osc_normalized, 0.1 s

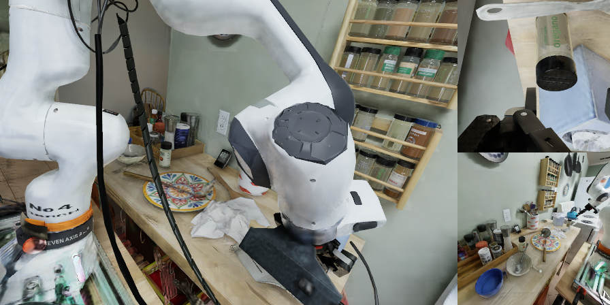R 322 -417 175, 57 1 -82, -1 100 1, 56. Camera -86 -517 503, 69 62 -37, 71 -68 18

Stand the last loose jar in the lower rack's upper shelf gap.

[-0.004, -0.002, -0.003, 0.000, 0.000, 0.000, -0.27]
